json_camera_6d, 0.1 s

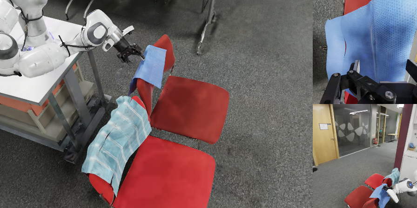R -97 -223 1367, 63 63 46, 73 -27 -62, 88. Camera 1705, 0 -60 -80
{"arm": {"position": [-0.097, -0.223, 1.367], "rotation": [0.269, -0.725, 0.634, 0.731, -0.274, -0.625], "gripper": 0.088}}

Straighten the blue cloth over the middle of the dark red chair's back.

{"arm": {"position": [-0.088, -0.222, 1.371], "rotation": [0.269, -0.738, 0.619, 0.729, -0.264, -0.632], "gripper": 0.088}}
